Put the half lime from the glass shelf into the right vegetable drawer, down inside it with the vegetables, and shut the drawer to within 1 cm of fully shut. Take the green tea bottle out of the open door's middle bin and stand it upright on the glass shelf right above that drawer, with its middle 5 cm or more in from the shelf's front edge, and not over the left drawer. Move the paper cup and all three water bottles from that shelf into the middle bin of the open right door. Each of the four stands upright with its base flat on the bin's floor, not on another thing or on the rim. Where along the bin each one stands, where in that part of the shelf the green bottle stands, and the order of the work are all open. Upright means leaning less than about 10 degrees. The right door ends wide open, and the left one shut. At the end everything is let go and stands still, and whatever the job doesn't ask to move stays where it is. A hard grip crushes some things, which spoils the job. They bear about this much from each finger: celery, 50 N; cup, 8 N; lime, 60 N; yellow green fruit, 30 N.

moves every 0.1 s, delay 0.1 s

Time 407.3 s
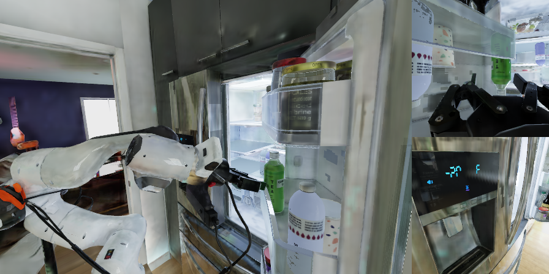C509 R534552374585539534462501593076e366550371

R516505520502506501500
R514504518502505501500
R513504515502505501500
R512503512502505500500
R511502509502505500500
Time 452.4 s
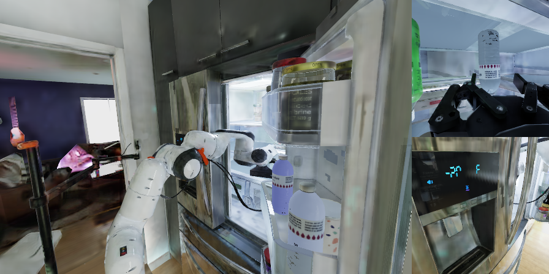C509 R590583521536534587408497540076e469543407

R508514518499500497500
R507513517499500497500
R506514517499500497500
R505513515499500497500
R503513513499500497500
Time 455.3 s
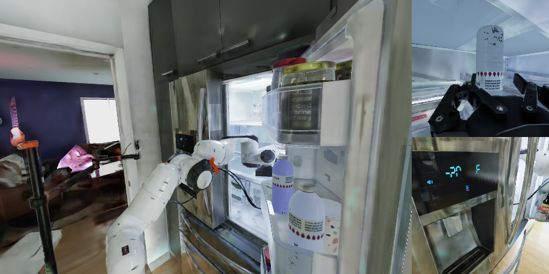C509 R595587535525534591403501526076e480557416

R511499522502497501500
R509498517502498502500
R508498514502498502500
R508499512
R508499511
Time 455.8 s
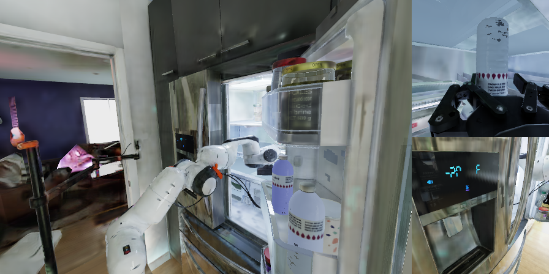C509 R597587541522534591403502523076e483565420

R507500512
R506501512
R506501510
R505501506
R505501503
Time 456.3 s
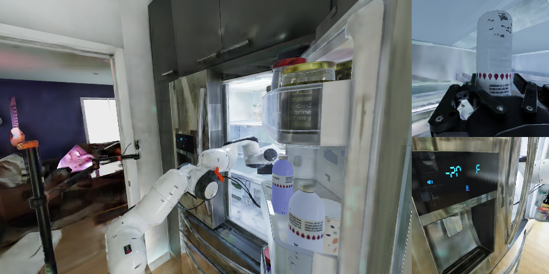C509 R598587545522533592403502523076e485570422

R504500500
R504500499
R503500499
R503501499
R502501500
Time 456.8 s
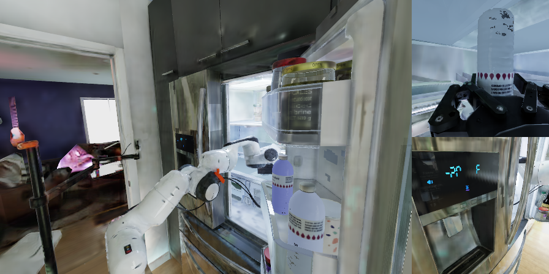C509 R598587545521533592403501523076e485572423

hold
hold
hold
R500499499500500500460
R500500499500500500460
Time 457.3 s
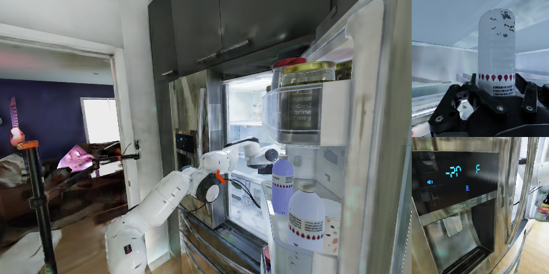C509 R599587545521533592403500523075e486573423

R500500499500500500460
R500500499500500500460
R499501499500500500460
R499501499500500500460
R499501499500500500460
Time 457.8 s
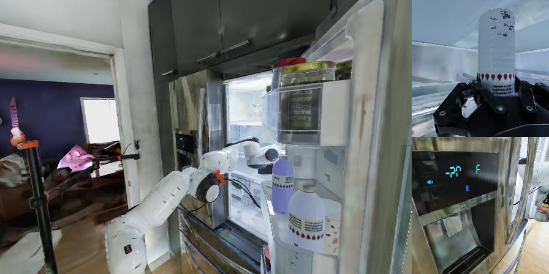C509 R599587545521533592403500523059e486573423

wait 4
R499496499
R499491499
R499491500
R499491500
R499491500
R499491500
R499491500
R499491500
R499491500
R499491500
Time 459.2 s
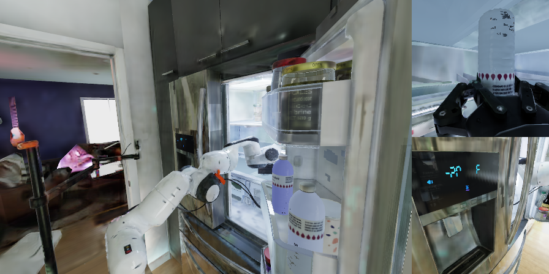C509 R599587545521534592403500523059e486573423

R500491500
R500493500
R500495500
R500497501
R500497501
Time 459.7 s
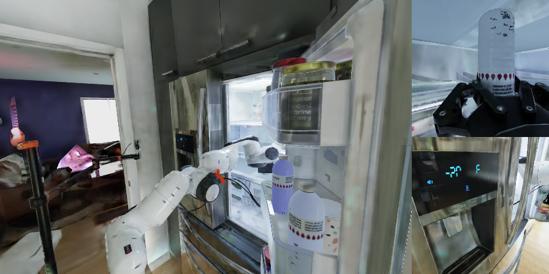C509 R599585544521533592403500523059e485570422

R500498501
R500498501
R500498501
R500498501
R500498501
R500498501
R500498501
R500498501
R497497487500503500490
R495495472499505500490
R493495459499507500490
R489496449497507500490
R484502442495508500490
R481508442494508500490
R476510443494508500490
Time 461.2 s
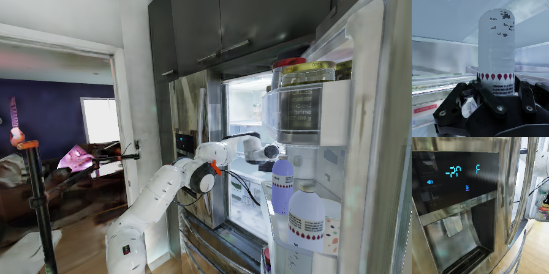C509 R600579533529532590405497531059e480559416

R472509444493509500490
R470506444493509500490
R473508456494507499490
R472503457494508499490
R472500456494509499490
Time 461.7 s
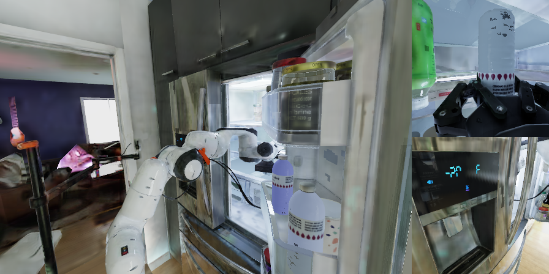C509 R595575516538535585409496542059e468543407

R471497453494511500490
R474499460494509500490
R469491453494512501490
R464484446494516502490
R460477437493519503490
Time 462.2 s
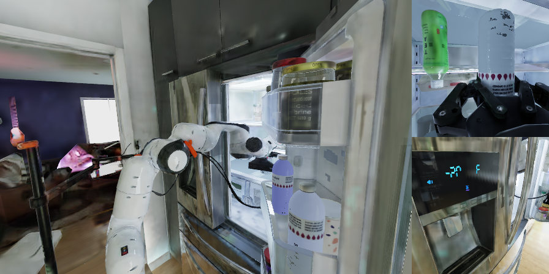C509 R588568503549538578416497554059e455534400

R454471433492520503490
R450470431493520502490
R450472429493520501490
R455480434494517500490
R461487439494514499490
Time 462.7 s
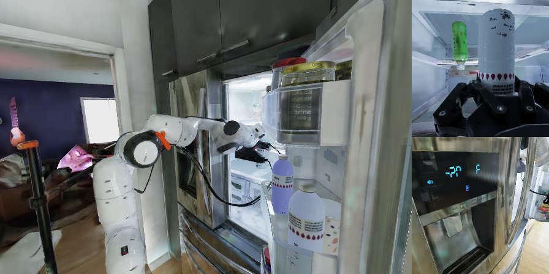C509 R575551482565543563431496573059e435526389

R466491445495513498490
R475498459495509497490
R477498462495508496490
R477497462495508495490
R477493457494508494490
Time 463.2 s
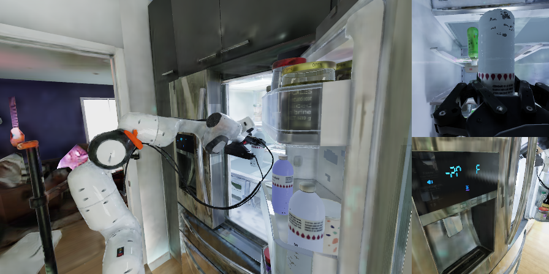C509 R566545469571543556440497580059e419525383

R480495464495507494490
R479494462495507493490
R478494460495506492490
R477493456494506491490
R481496462495506492490
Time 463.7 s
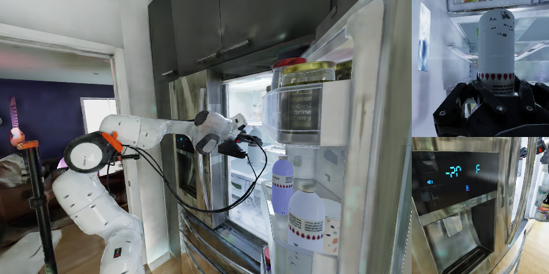C509 R558540456577539550446501584059e406527379

R480495460494505490490
R480495457494504489490
R479494452494504488490
R483496460494503489490
R480496461494502488490
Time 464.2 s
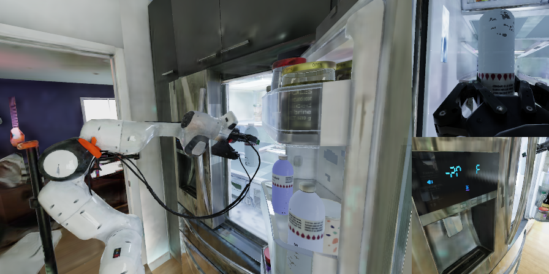C509 R551535442583533545451506587059e394531375

R478495462494501487490
R476494458494501486490
R480496465494500488490
R479496464494501488490e478518470
R478495463494501487490
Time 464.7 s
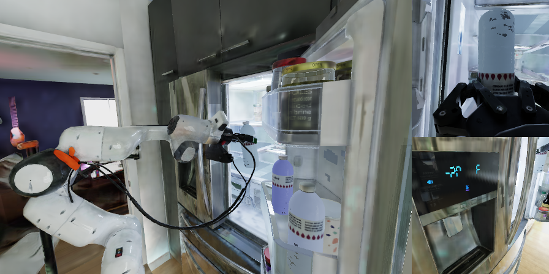C509 R544531429587524542454511588059e385537367

R476494460494501486490
R479496469495500488490
R479496467495500487490
R480495465494500486490
R480494460493501485490
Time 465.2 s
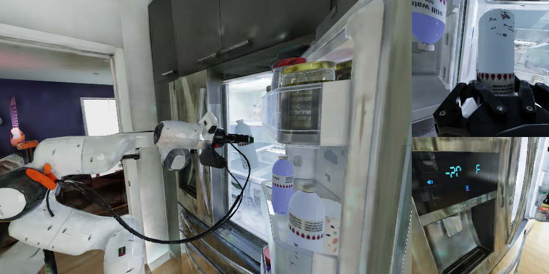C509 R539528417590515541457516589059e378543358

R483496468493500488490
R484497467493500487490
R486498465494500487490
R487498460494500485490
R490499469494500487490
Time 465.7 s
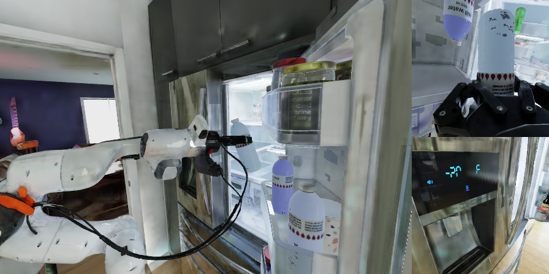C509 R534526400592504539461521590059e373552347

R492500468494499487490
R494501467493499487490
R495501461493499486490
R496501470494499488490
R501503472494499488490
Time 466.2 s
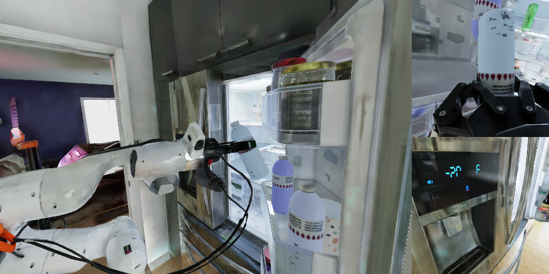C509 R533527384592495538464524590059e374561335

R507504473494500488490
R512506472494501489490
R520511475495502491490
R525513479496503494490
R524510487496503495490
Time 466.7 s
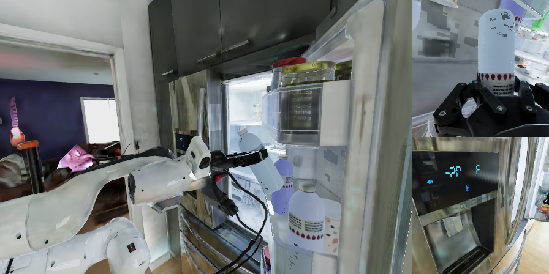C509 R538531372592489537466524591059e378567325

R527513491498507500490
R530515492500512504490
R531516494500515510490
R532516497501516516490
R531514498501516520490
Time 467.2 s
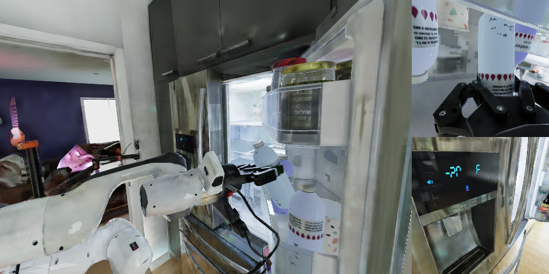C509 R546540366595493529472514595059e384562325

R530513497501517522490
R529519496501518523490
R528525495501519522490
R524531495500520520490
R519532496499518516490
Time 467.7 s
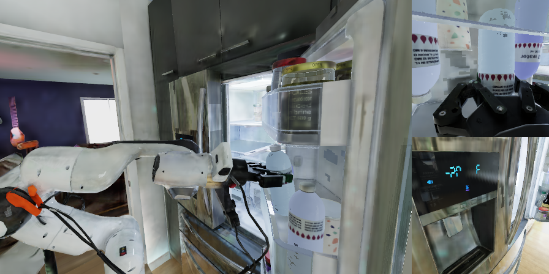C509 R553546365598519510490499600059e384541356

R515530496499516513490
R511522496498511509490
R507516496497507505490
R505511496497504502490
R504509497497502501490
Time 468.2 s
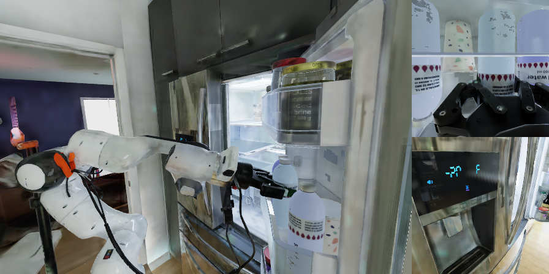C509 R556555365595530497504497600059e387534378

R503509498496502501490
R502510498496502500490
R502511498496502500490
R501512498496502500490
R501509499496502499490
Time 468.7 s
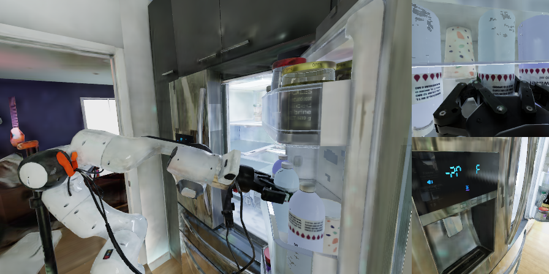C509 R556559364595532496505496600059e388533378

R501505500495501499490
R501505500495501499490
R502505500495501499490
R502505500495501499490
R502505501495501500490
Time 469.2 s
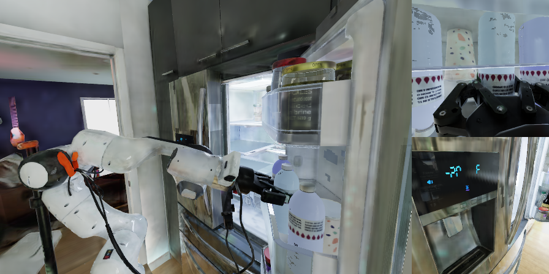C509 R556559364595531495506496600058e389533378

R501505501496500500490
R501505500496500501490
R500505499
R500504498
R500504497
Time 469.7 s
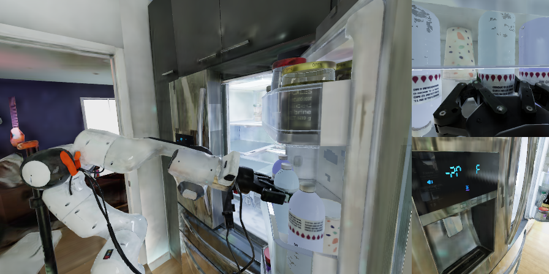C509 R557559365595530494506499600058e390533379

R500504497
R500504497
R500504496
R500504496
R500504497
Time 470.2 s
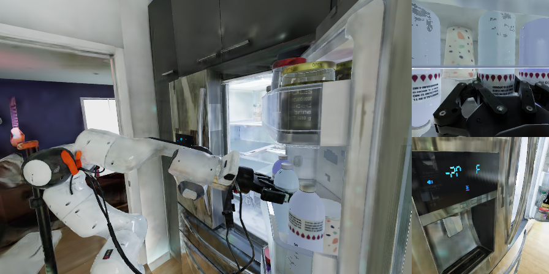C509 R557559364595530494507500600058e390533379

R500504498
R500504499
R500504500
R500504500
R500504500500500501517
R500504500500500501517
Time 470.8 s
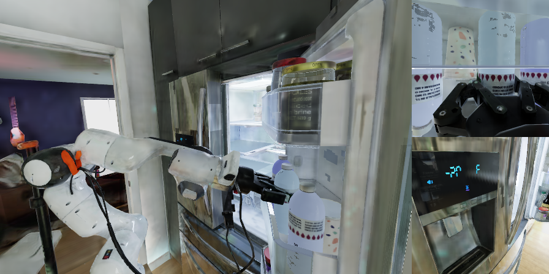C509 R557559364595531494507500600058e390533380

R500504500500500500517
R500502501501500500512
R500495504
R499490504501499497500
R499489504501499497500
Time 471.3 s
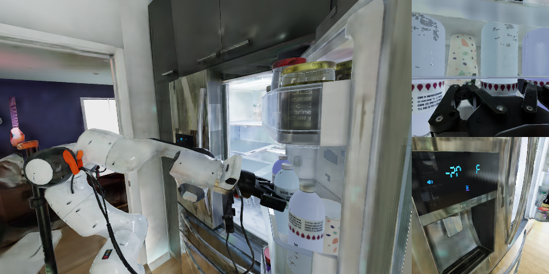C509 R557563363594533493507501600076e390532380

R499489504501499497500
R499491504
R500495502
R500498501
hold
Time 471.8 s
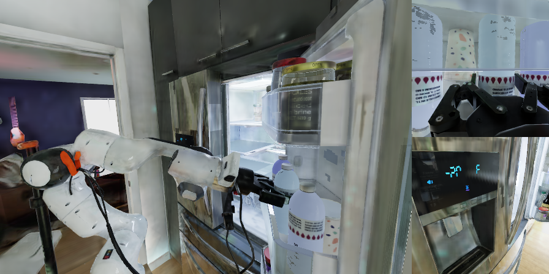C509 R556560364595531494506500600076e389533379

R489496500500500499500
R478491501500501498500
R478492501
R472493502500500498500
R471496503
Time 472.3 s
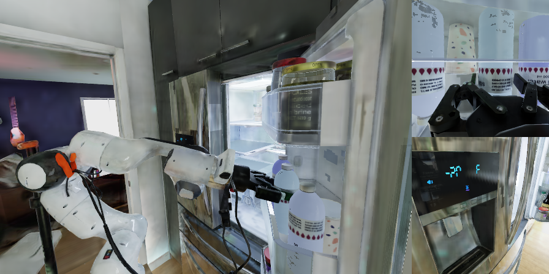C509 R553555364596527494506500600076e385535379

R471498504500500499500
R476501503
R480504505500500499500
R484506507501500499500
R486507508
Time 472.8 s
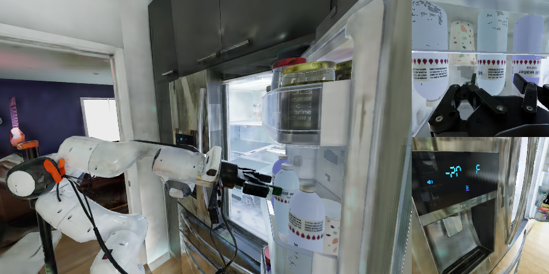C509 R546553365597524495505501600076e377540379

R488506510501499499500
R489505511501499498500
R489504511501499497500
R489504511501499497500
R491504507
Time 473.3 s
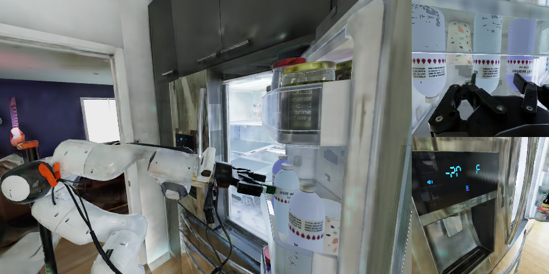C509 R543553369598521497503502600076e374542378

R493505504
R495504501
R496505500
R497505500
R497505500
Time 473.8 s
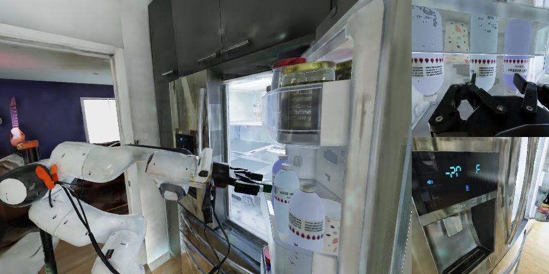C509 R542553370598520498502502600076e373544377

R498504500
R498502500
hold
hold
hold
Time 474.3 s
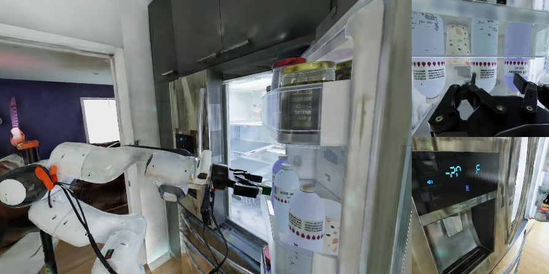C509 R541554369598520497503500600076e372544377

hold
hold
hold
hold
hold
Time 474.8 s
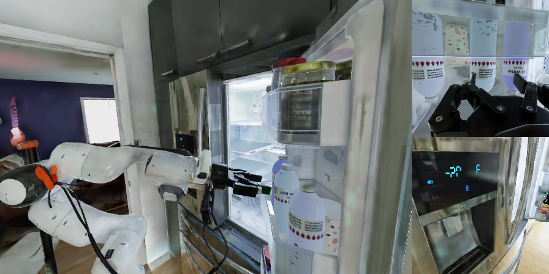C509 R541554370598520497503500600076e372544377

hold
hold
hold
hold
hold
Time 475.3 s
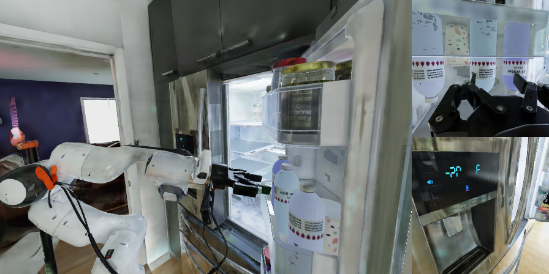C509 R541554370598520497503500600076e372544377

hold
hold
hold
hold
hold
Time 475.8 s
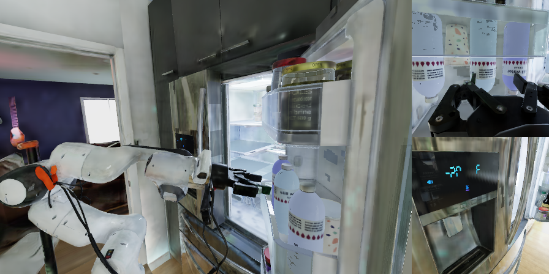C509 R541554370598520497503500600076e372544377

done
